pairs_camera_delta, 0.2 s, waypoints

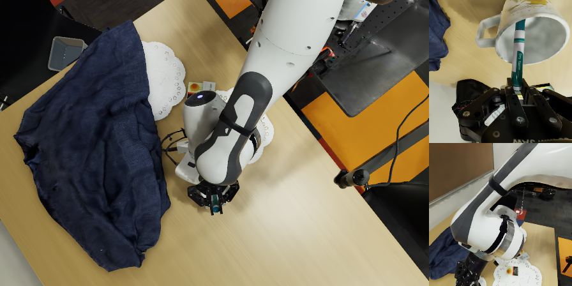R 5 176 987, 10 79 60, 99 -15 4, 20. Camera 1129, 0 -15 -99

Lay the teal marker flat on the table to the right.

position x=+7 y=-12 z=-63 rotation rx=+0.6 ry=+0.7 rz=+0.0 grip=-19
